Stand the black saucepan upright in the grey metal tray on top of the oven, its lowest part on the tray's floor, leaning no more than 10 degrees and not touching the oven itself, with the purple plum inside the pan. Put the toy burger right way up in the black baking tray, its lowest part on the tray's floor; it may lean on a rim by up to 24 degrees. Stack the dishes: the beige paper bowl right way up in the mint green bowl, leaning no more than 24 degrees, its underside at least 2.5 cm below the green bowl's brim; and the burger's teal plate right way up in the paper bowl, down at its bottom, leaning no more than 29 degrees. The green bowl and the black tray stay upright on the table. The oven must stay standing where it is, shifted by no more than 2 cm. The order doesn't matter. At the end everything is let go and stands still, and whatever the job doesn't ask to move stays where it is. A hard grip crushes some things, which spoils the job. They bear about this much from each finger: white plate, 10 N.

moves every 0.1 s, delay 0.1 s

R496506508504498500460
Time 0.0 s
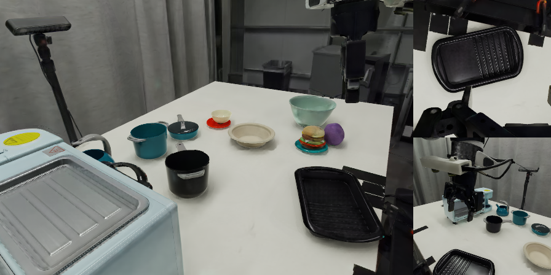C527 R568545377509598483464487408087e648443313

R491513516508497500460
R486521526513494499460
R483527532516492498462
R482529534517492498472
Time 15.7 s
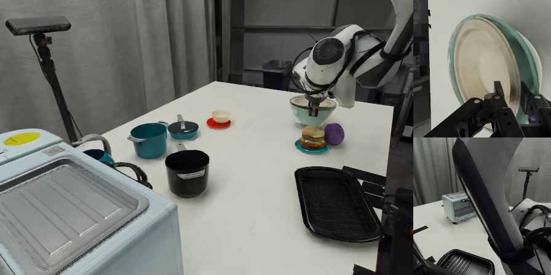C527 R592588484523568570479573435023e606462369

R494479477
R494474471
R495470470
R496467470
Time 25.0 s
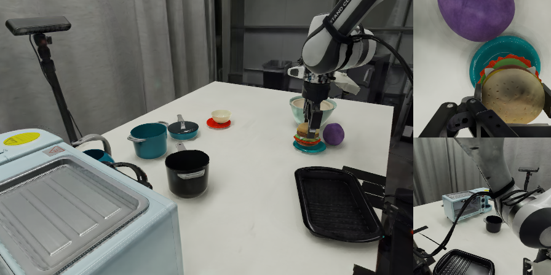C527 R579597450500600501486501401065e615457366

R498467446
R497472441
R497476438
R498479439
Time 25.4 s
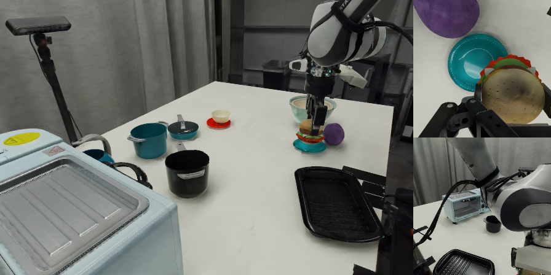C527 R577590439501600501486501401065e616451356

R498483439
R498486440
R498488443
R497489443
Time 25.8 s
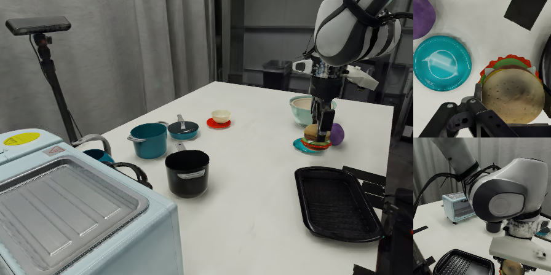C527 R576588423502600499487499401065e618446346

R497490444
R497490445
R498490448
R499490454
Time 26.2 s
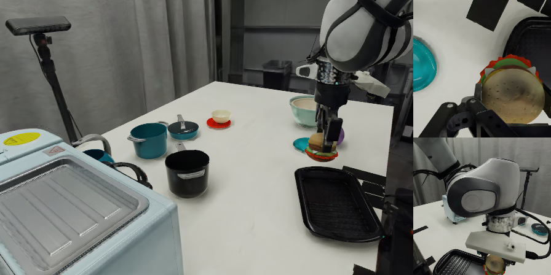C527 R574587409502600498487499401065e619443336

R500491461
R500491467
R500492473
R501492479
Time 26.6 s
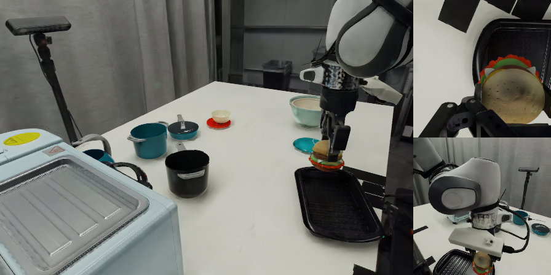C527 R573587398502600499487499401065e621442329

R501493482
R501493485
R500493485
R499493486
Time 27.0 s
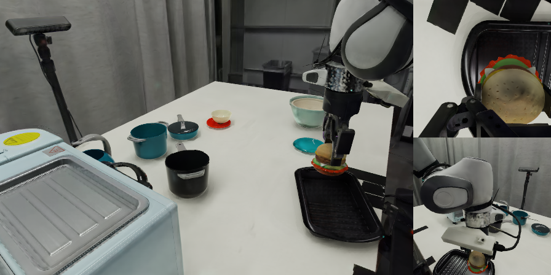C527 R573587394502600499487499401065e622442326

R499493485
R500493487
R500494490
R501494493
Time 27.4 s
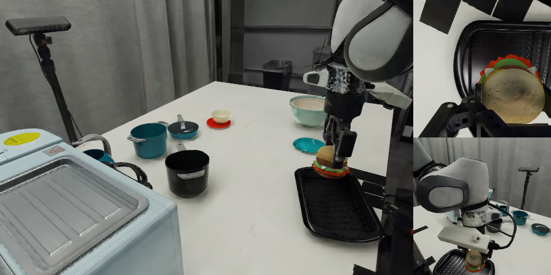C527 R573586391502600499486499401065e622441324

R501494495
R501494495
R500494495
R501494496
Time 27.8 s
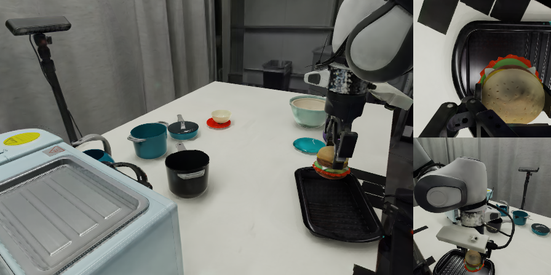C527 R573586390502600499486499401065e623441323

R502495498
R502497500
R502499501
R501501501
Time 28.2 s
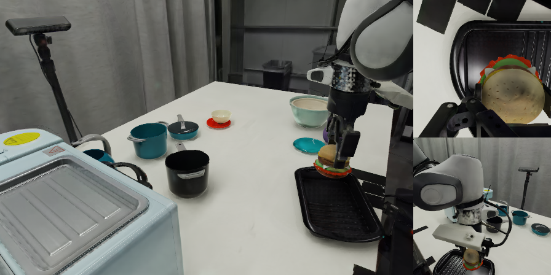C527 R572585389500600501485501401065e624441319

R501502502
R500502502
R500502502
R499502501
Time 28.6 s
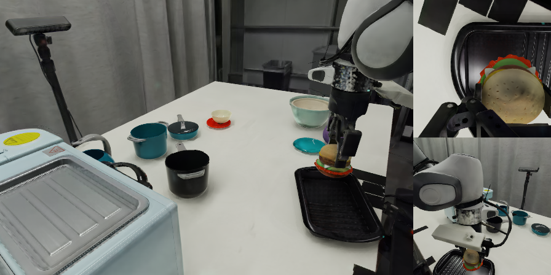C527 R573584389500600501485501401065e624441319

R498502501
R498502500
R498502500
R498502501
R498501501
R498501501
R498500502
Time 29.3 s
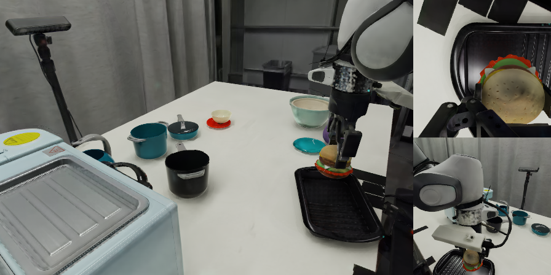C527 R573585389500600500486500401065e624441319

hold
hold
hold
hold
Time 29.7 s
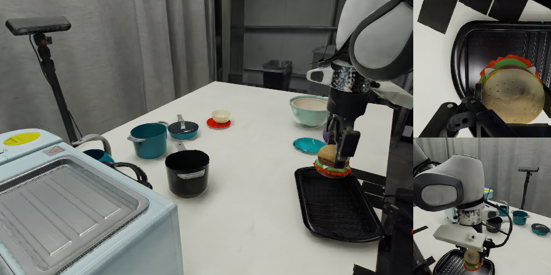C527 R573585390500600500486500401065e624441320

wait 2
R501512500
R500523501
R500534500
R502542499
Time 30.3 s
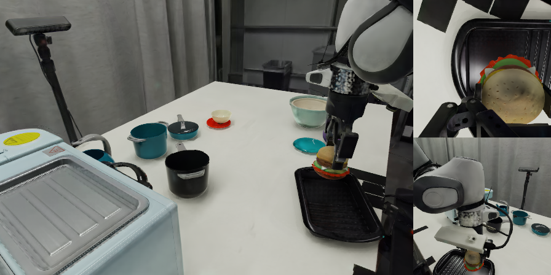C527 R572587390499600501486501401065e622441323

R503540498
R502535498
R502523497
R502512496
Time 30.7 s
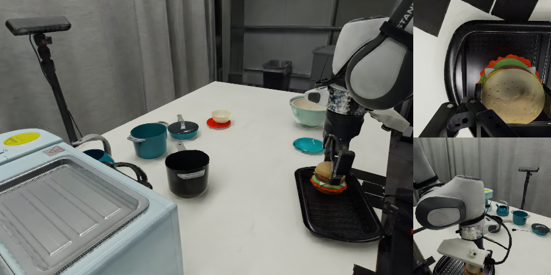C527 R573598390499600500486500401065e617443333

R501504498
hold
R500498499501500499522
R501498499501500499522
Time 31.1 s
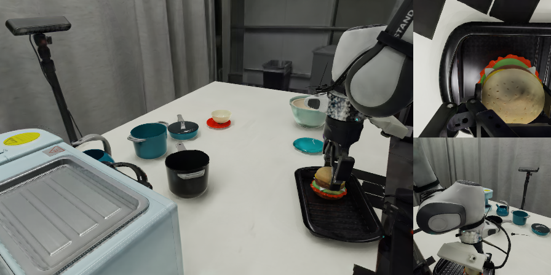C527 R573600389499600499486499401065e616444337

R501498499501500499522
R501499499501500499515
R501499499501500499507
hold
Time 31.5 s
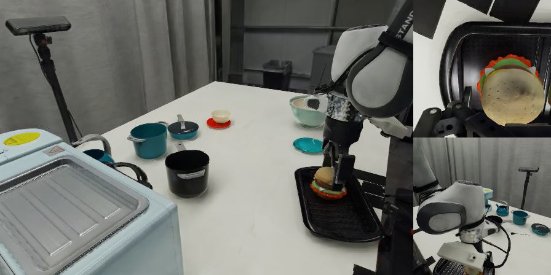C527 R573600389500600500486500401087e616444337

hold
hold
hold
hold
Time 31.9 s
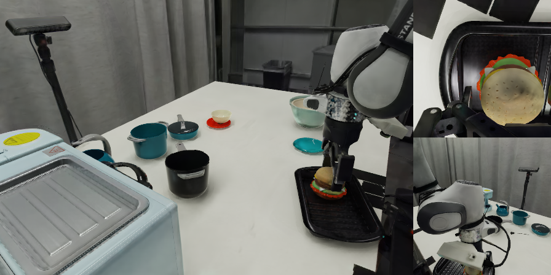C527 R573600389501600500486500401087e616444336

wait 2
R501487499
R501476499
R501463499
R501454498
R501452505500500500500
